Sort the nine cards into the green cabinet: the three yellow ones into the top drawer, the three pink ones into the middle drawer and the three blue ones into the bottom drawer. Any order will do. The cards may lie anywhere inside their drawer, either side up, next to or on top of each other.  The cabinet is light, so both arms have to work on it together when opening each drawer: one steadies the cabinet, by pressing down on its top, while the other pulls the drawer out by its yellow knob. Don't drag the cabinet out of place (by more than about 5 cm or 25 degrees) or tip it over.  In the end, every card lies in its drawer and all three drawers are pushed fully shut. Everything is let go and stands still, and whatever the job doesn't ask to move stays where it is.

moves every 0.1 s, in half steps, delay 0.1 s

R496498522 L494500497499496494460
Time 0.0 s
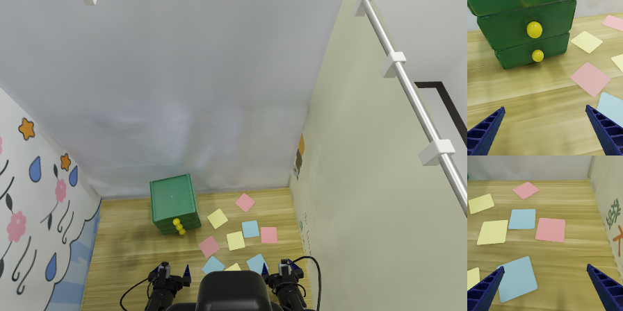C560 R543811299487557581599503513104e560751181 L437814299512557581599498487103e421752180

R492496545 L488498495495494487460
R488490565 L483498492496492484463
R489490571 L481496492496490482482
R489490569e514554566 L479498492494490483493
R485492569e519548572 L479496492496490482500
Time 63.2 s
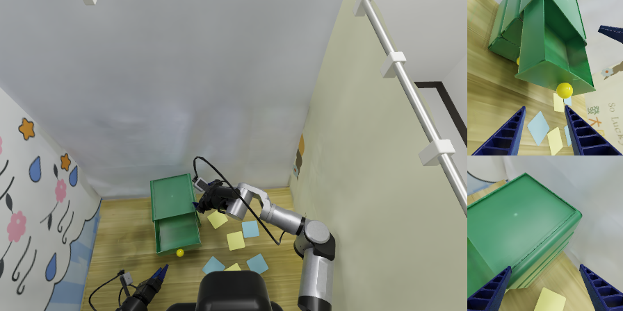C560 R462777363437566540553500585086e560726300 L428793293534544583564424514051e381718190

R551526497495512493511e527518489 L456496498
R554530499497514494506e527520487 L456500498
R533540491496512498500 L468502499
R531554491496514496500 L474500500
R529568487494516495500 L476500498
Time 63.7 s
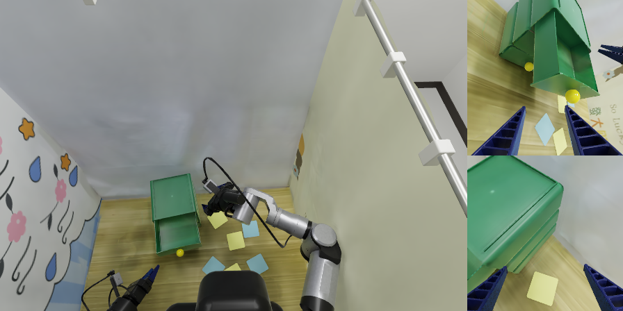C560 R473785363445571544562500578096e565729298 L420792293534544583564424514051e376710197

R519568488494514495500 L484502498
R507572485496512498500 L494502499
R506572484496514498500
R503548488496508498500
R499546490498508500500e487538485
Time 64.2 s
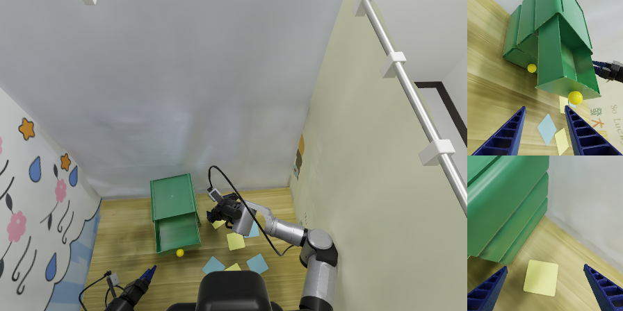C560 R478802360453574549572500570096e564738295 L417792293534544583564424514051e375708199

R501560492498512500500e482548480
R502576482494514499500
R501544494498508500500
R499548490498508500500
R501554494498510498500
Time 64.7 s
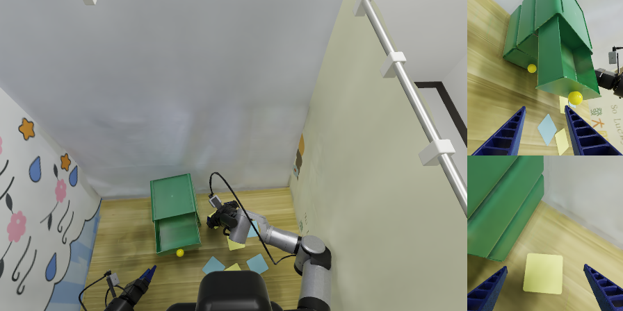C560 R478816358459575552578500563096e561747291 L417792293534544583564424514051e375708199

R500560484496508498500
R501544494498508500500
R499526494
R498520498
R496522498500502500500
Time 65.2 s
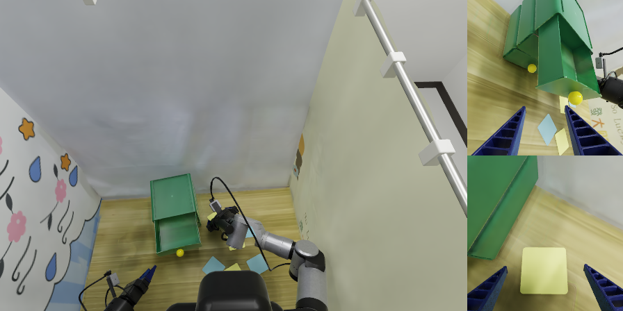C560 R478826356463576553581500558096e557752288 L417792293534544583564424514051e375708199

R498526496
R498520496498502502500
R500516498
R498514498
R496512498500502500500
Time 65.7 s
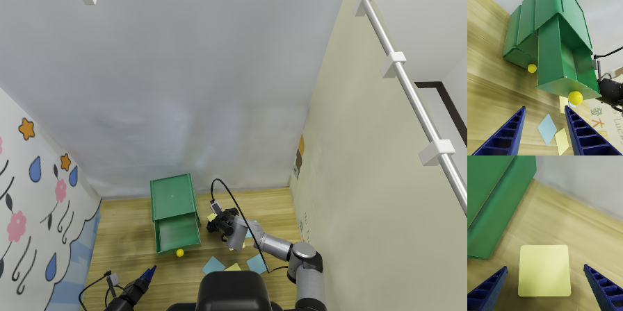C560 R479831356463576553582500557096e555754287 L417792293534544583564424514051e375708199

R498512498
R498514496
R500510498
R496504498
hold
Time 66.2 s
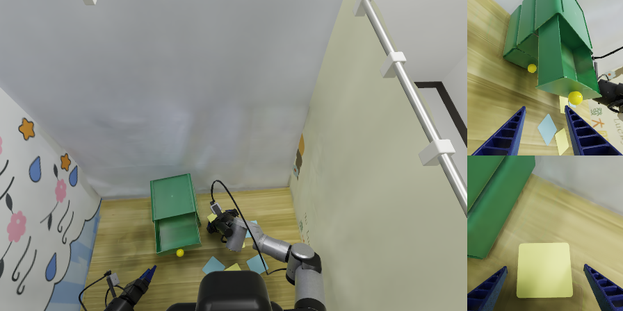C560 R479834356464576553583500556096e554755286 L417792293534544583564424514051e375708199

hold
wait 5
R500510500
R500520500
R502524498
R502520498
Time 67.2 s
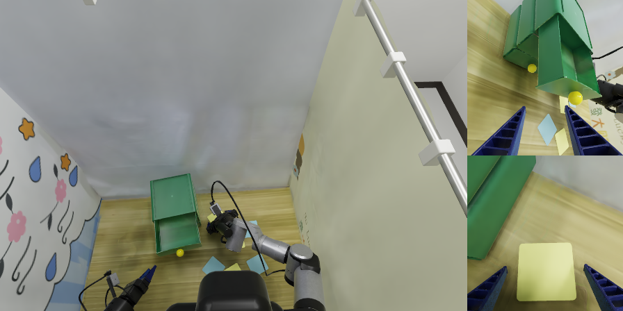C560 R478836356464576554583500556096e553756286 L417792293534544583564424514051e375708199

R502512498
R502510498
R500512498
R500514498
R500512498
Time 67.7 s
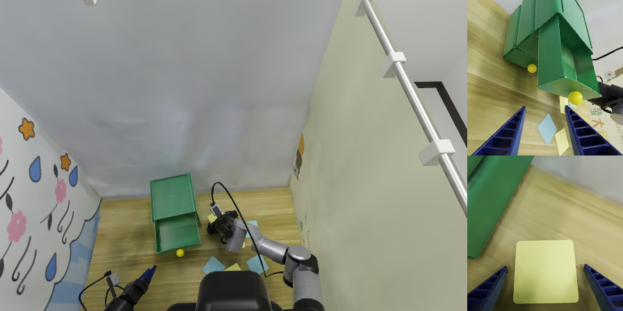C560 R478839356464576553583500556096e552757285 L417792293534544583564424514051e375708199

R502512498
R502508498500500500466
R502506496498502500466
R503506494498502498479
R503506494498500498486
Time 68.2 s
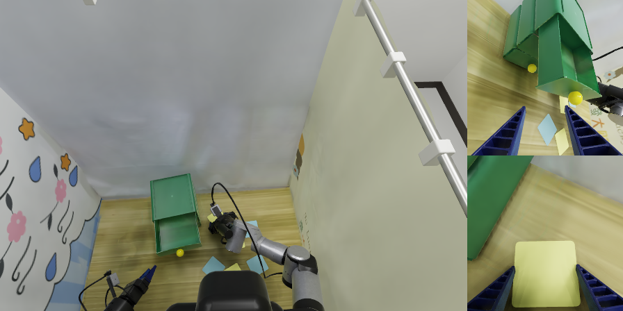C560 R478840356464576554583500556077e551757285 L417792293534544583564424514051e375708199

R503506494498500500486
R504506496498500500486
R504506496
R504506496
R504506496
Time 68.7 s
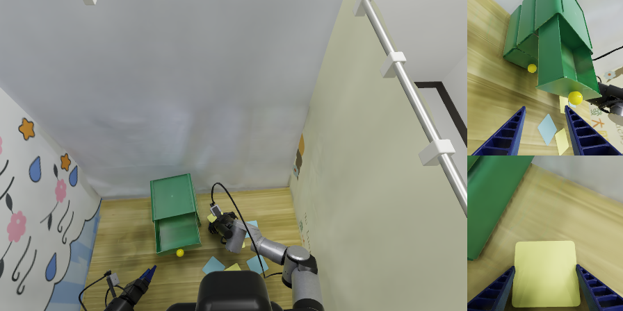C560 R478840356463576554583500556077e552757285 L417792293534544583564424514051e375708199

R504506496
R504482496498500498506
R504458496
R502418496504498502500
R503392492506494505500
R504384484504492504500
R504380480505490507500
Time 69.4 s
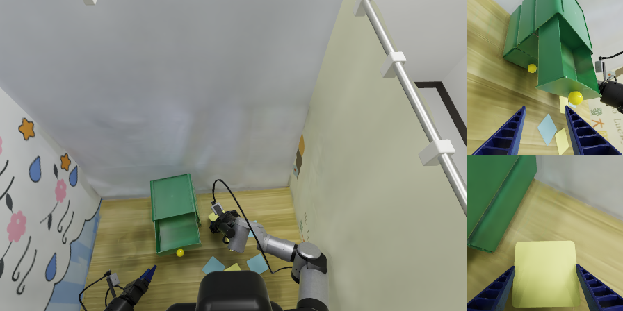C560 R481825353463576553582501557077e560752287 L417792293534544583564424514051e375708199

R506380478505490507500e552470501
R508382479505490507500e546470500
R496384474503488506500
R493386471502486504500
R469390467500482502500
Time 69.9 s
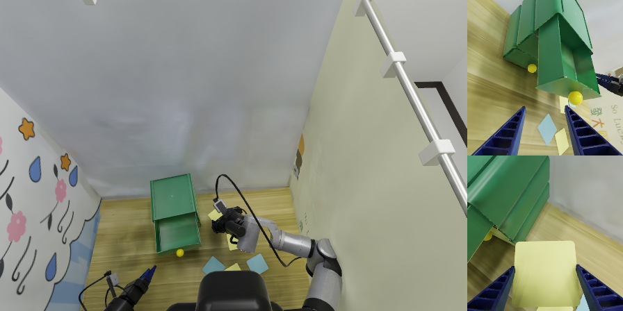C560 R482796346455574550577504564077e571743289 L417792293534544583564424514051e375708199

R455404464498480500500
R443430466498480498500e461474530
R438454472496482496500e447486527
R446470477494486495500
R446478481496486496500
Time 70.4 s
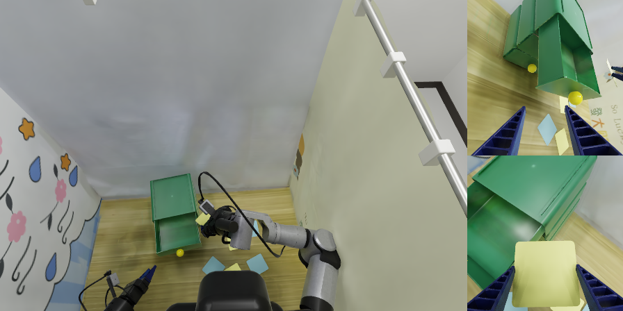C560 R470779336449577538565505576077e565735296 L417792293534544583564424514051e375708199

R438486478495484493500
R448492481495486493500
R449494483497488494500
R442498478495486491500
R453496483497488494500
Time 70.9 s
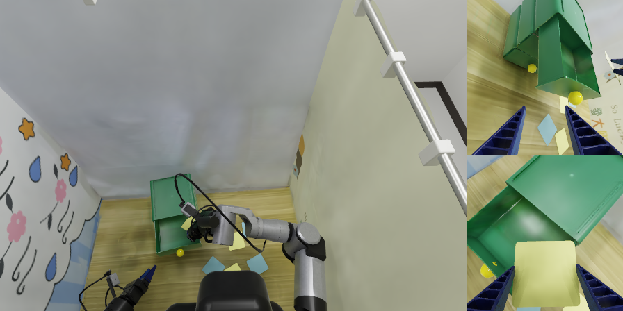C560 R455777330449582527555507583077e550731300 L417792293534544583564424514051e375708199

R457500490497490494500
R445508483495486491500
R441514482495486493500
R453522491497490494500
R474534502498496496500
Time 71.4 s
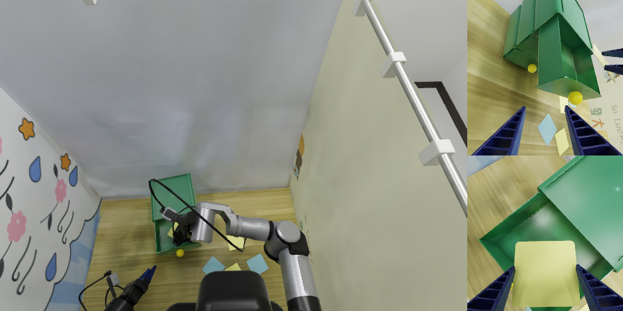C560 R442780326451586518546508589077e536728301 L417792293534544583564424514051e375708199

R489542507
R499546512
R499544508e500504498
R499526506e502492502
R503520510
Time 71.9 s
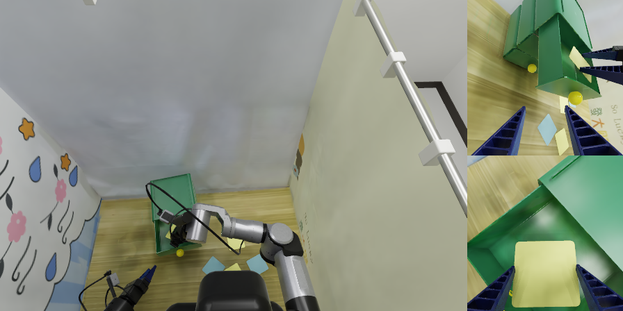C560 R439790327452586516545508589077e532731299 L417792293534544583564424514051e375708199

R499520510
R499520506
R500518504
R500516504
R500514502e500488504
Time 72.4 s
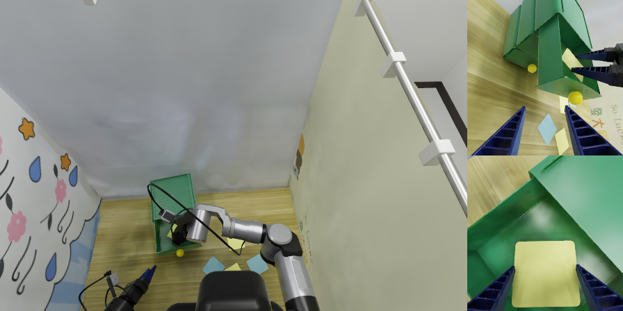C560 R439795329452586517545508589077e531731299 L417792293534544583564424514051e375708199

R498510502e499484506
R501508510
R501508508
R500508504
R498506500
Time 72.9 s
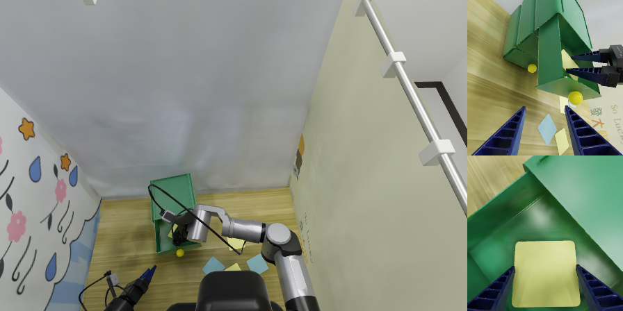C560 R439798330452586517545508589077e531730299 L417792293534544583564424514051e375708199

R500504500500498500514
R500500500500498500509
Re500490504
hold
R501498506
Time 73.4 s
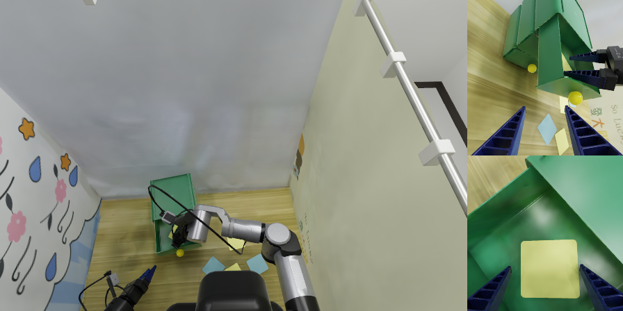C560 R439799329452586516544508589086e531730299 L417792293534544583564424514051e375708199

hold
hold
hold
hold
hold
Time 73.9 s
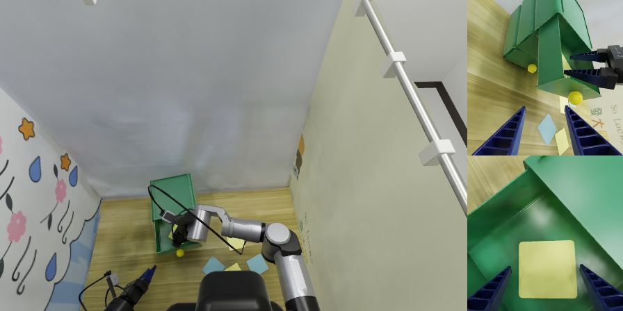C560 R439798330452586516544508589086e531729300 L417792293534544583564424514051e375708199

hold
R500476496
R501452490
R500426484
R500416478
R504428484502500502500
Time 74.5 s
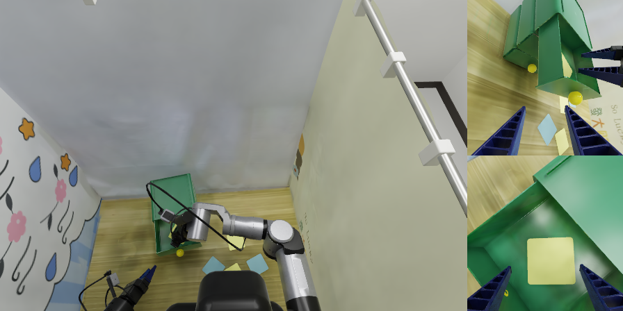C560 R440788327453587516545508589086e533725301 L417792293534544583564424514051e375708199

R511446489502502502500
R539468494502510500500
R558478498502516500500
R550488499502512500500
R550496499502512502511
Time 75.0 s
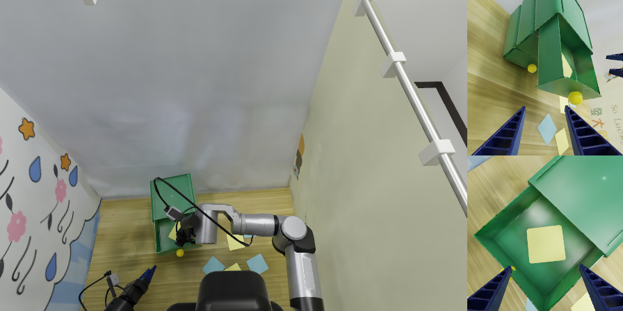C560 R449777326454586522552507585086e542720303 L417792293534544583564424514051e375708199

R564500502502516502511
R572504503502518500507
R542502498502512500500
R542508498502512500500
R560516502502518500500
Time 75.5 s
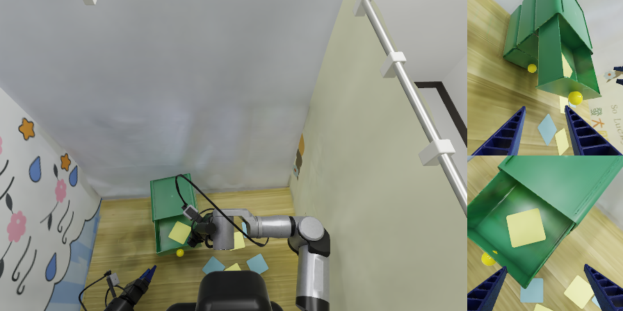C560 R463777328457585530564505577097e555720302 L417792293534544583564424514051e375708199

R572522503502520500500
R542516498502510500500
R539526496502512500500e529528487
R551538497502520502500
R559546494502522502500
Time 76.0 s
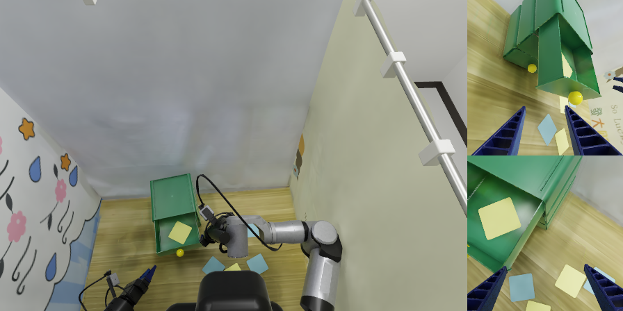C560 R477782329461584539575504566097e565724299 L417792293534544583564424514051e375708199

R537530493502514500500
R529538489500514500500
R535550493504518500500
R544566486502520498500
R527542489500512500500
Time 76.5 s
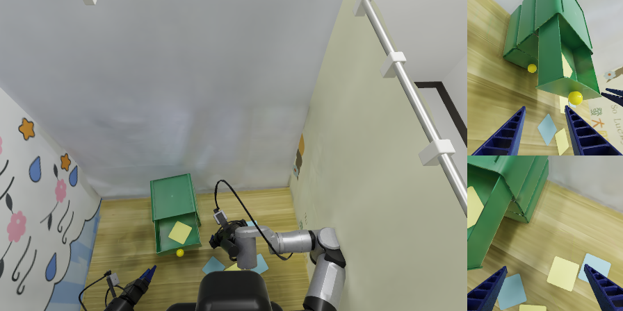C560 R487793329468582548585502552097e572732294 L417792293534544583564424514051e375708199

R521544488502512500500e508542477
R521556492506518503500e505556470
R524576478500518502500
R515548485500512500500
R515548487500512500500
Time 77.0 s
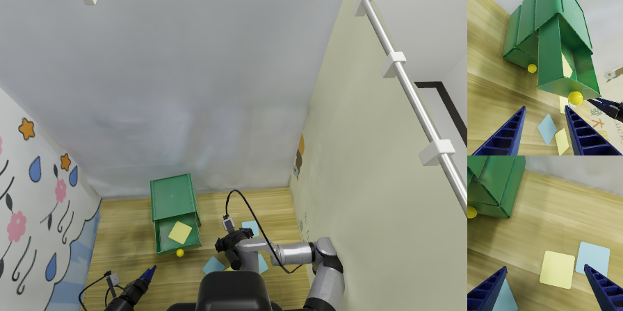C560 R494806327475580555592501539097e574743288 L417792293534544583564424514051e375708199

R517558490504516500500
R524576482502518500500
R513550487500512500500
R513544489500510500500
R511544493504512500500e493538469
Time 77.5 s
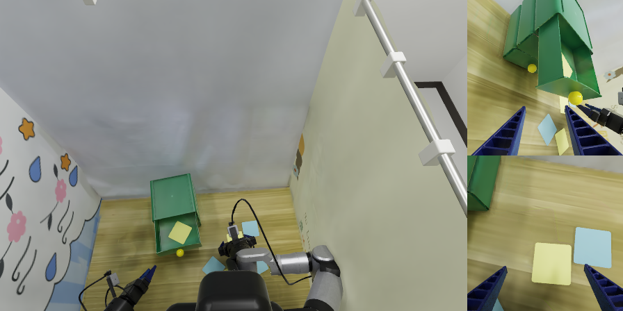C560 R498819326482578560596501528097e573751282 L417792293534544583564424514051e375708199

R513550485500510498500e493538467
R509538489500508500500
R507524495500506500500
R503522494
R500520496500504502500
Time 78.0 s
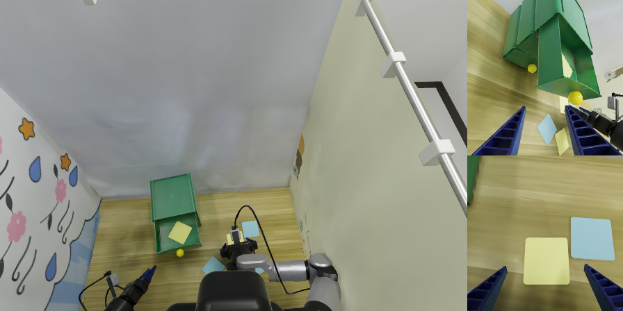C560 R501828325487577563598499521097e572757277 L417792293534544583564424514051e375708199

R501520494
R499516494
R500512496
R498512496
R498514496
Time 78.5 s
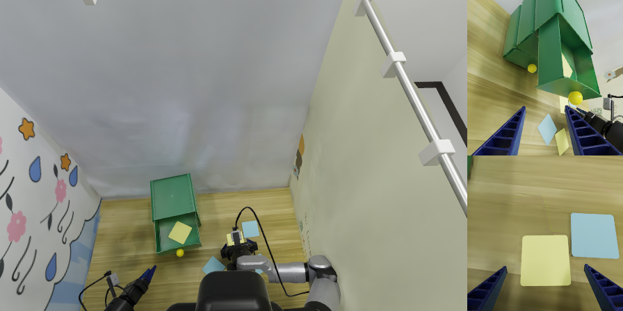C560 R502832325488577563598500519097e572758276 L417792293534544583564424514051e375708199

R498514496500502500500
R498508496
R498504496
hold
hold
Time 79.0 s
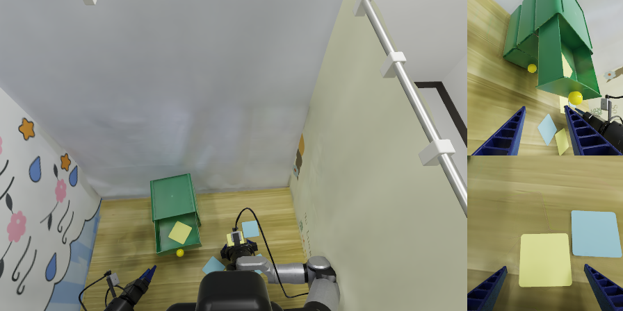C560 R502834324488576563598500519097e571759275 L417792293534544583564424514051e375708199

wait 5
R500512500
R500520500
R500522498
R500518500
R500510500
R500508500
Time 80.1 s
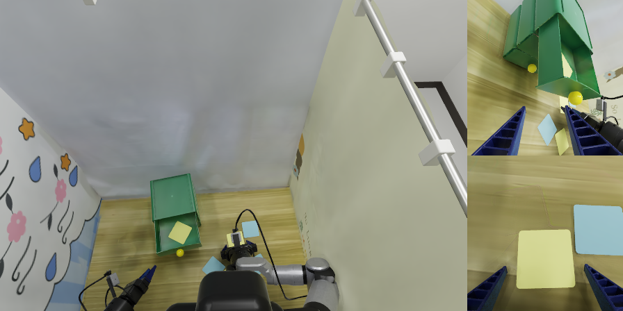C560 R502838324488577563598500518097e570761274 L417792293534544583564424514051e375708199

R498510500
R498512498
R498512498
R498510500
R500506500500500500465
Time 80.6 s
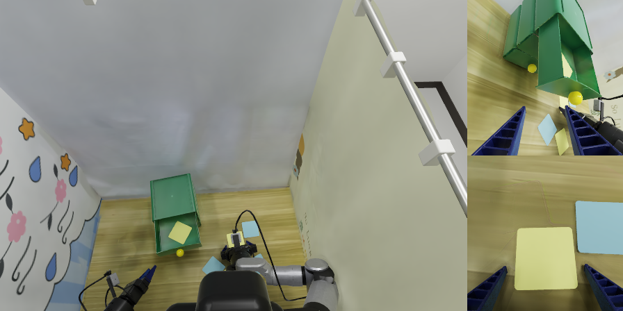C560 R501840324488576563598500518097e569761274 L417792293534544583564424514051e375708199

R502504498500500500465
R504504498500500500479
R504504496498500500489
R504504496498500500489
R504504496498500500489
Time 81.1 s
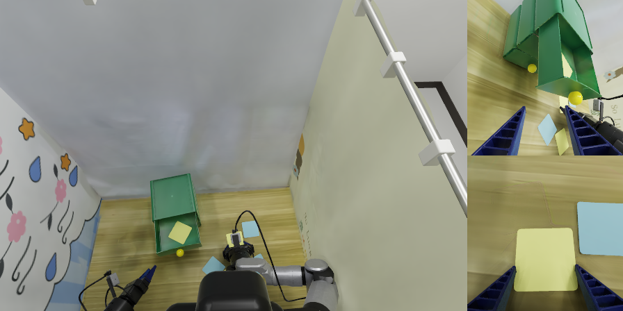C560 R501840325488576564598500519074e570761274 L417792293534544583564424514051e375708199

R504504496
R504504496
R504504496
R504504496
R502478496498500498506
R502454498
R487416509504492502500
R481396512506484505500
R473386513506478505500
R469382513506476505500e522462522
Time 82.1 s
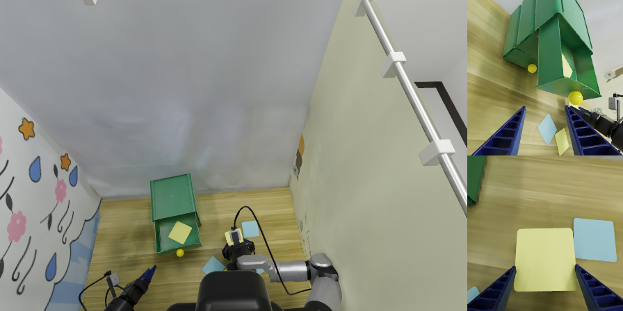C560 R499824324483576563597500526075e573755278 L417792293534544583564424514051e375708199

R466380515505474507500e520462520
R466380515505474507500
R458382514506472505500
R451384511504470504500
R439396510502468504500
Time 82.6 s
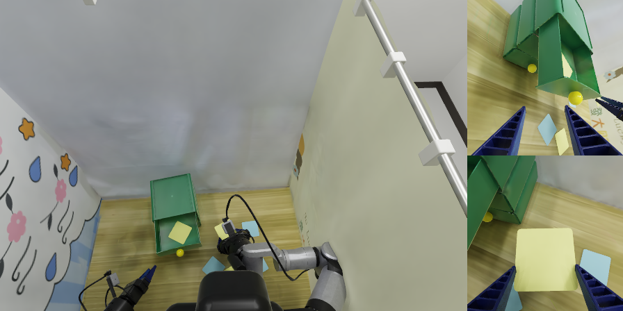C560 R490796326465574557587503549075e576743286 L417792293534544583564424514051e375708199

R427406507500466502500e466458541
R427432503496472500500e452474536
R432454501496478500500
R444468499496480498500
R440476496494480495500
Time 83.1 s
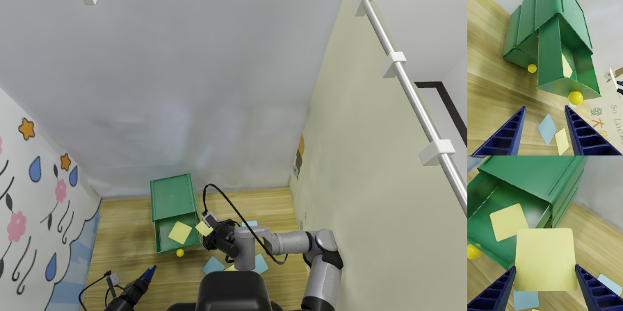C560 R473779325452577543571505570075e567734295 L417792293534544583564424514051e375708199

R432482496494480495500
R442486496494484495500
R444494495494484495500
R434496492495480493500
R448498493497486494500
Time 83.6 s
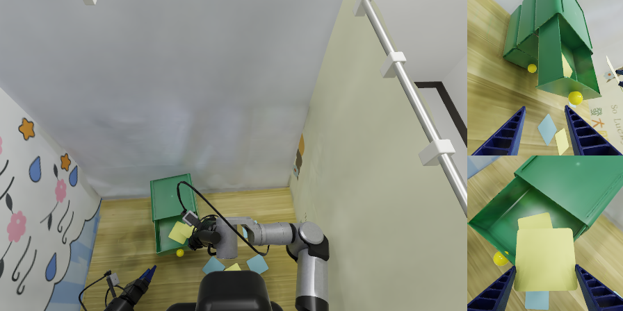C560 R457776323450581529558507581075e553730300 L417792293534544583564424514051e375708199

R450500499497486494500e443496503
R438506494493480493500e430494501
R458500498494490497500
R467508507498494496500
R457522506499488494500
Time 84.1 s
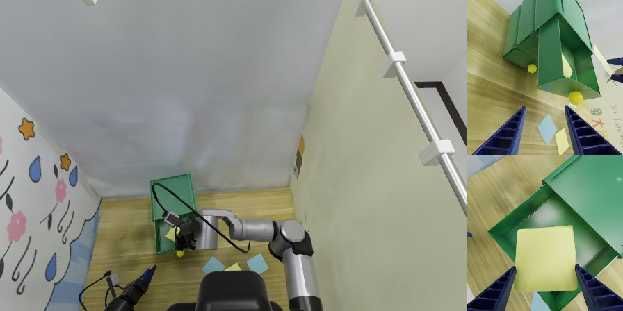C560 R445778322451585519548508587075e539728301 L417792293534544583564424514051e375708199

R467534509498492498500
R490544519
R498548520
R496544516e496502500
R497524510e500490502
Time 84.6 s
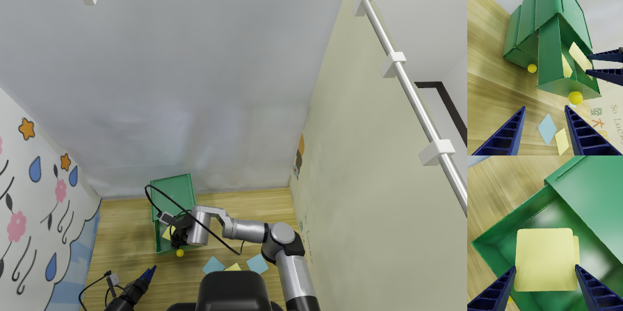C560 R439788325452586516544508589075e533730300 L417792293534544583564424514051e375708199

R501518512
R499520514
R499520508
R499518506
R497514506
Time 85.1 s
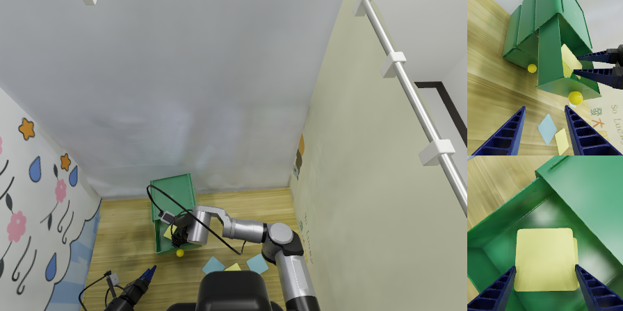C560 R439793327452586516544508589075e532730300 L417792293534544583564424514051e375708199

R497514506e496490504
R498510504e498486504
R501506510
R501508508
R497508506
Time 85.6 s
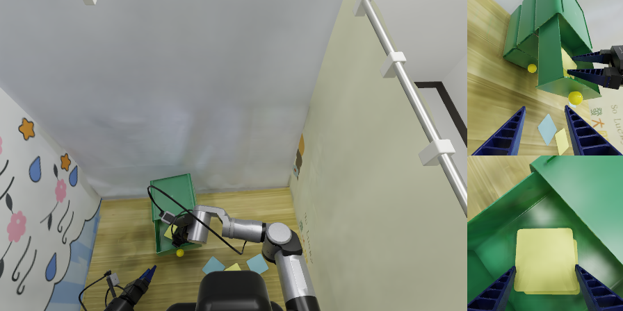C560 R439797328452586516544508589075e532730300 L417792293534544583564424514051e375708199

R498506502
R500502500500500500514
R500500500500498500511e500490502
R498500500500498500506e500490502
R501498506
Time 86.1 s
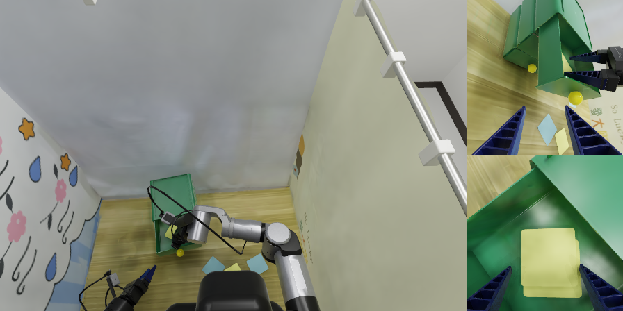C560 R438798328452586516544508589085e531730300 L417792293534544583564424514051e375708199

R500498504
hold
hold
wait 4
R503478492
R506456482
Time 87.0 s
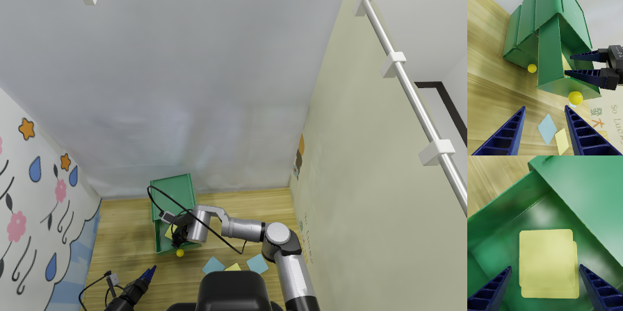C560 R439797329452586516544508590085e532728300 L417792293534544583564424514051e375708199

R503430472
R503416466
R505426468502500502500
R509442471502502500500
R531464467500510498500
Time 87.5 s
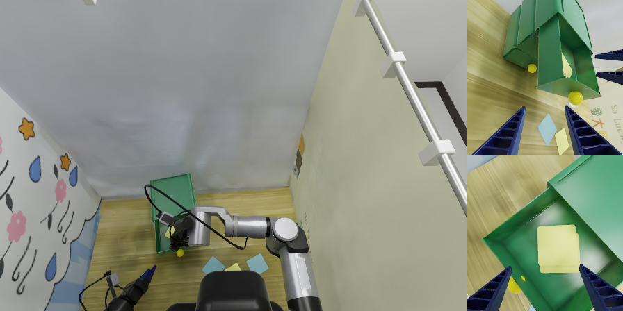C560 R441781322452586517545508589085e536721302 L417792293534544583564424514051e375708199

R548476462500516498500
R539490468502512498500
R541500468502512498512
R556510465500518498512
R562514462500520496506
